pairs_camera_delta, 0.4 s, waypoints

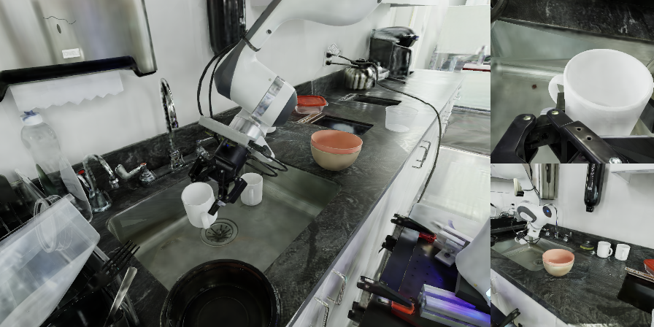R -104 93 602, -53 83 -16, -78 -40 48, 70. Camera 570, -3 -87 -49

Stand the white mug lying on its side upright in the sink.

position x=-19 y=+88 z=+40 rotation rx=-13.0 ry=+8.5 rz=+8.1 grip=-39
